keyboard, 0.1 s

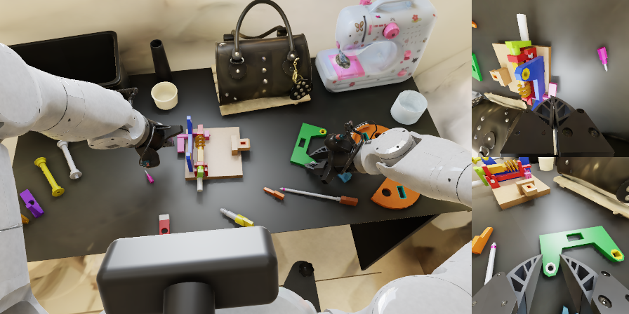R 208 844 485, -61 71 35, 50 0 87, 29. L -170 777 505, 30 88 37, -93 35 -8, 0. Camera 856, 0 86 51, 100 0 0

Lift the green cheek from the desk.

R> r6 s1 x29
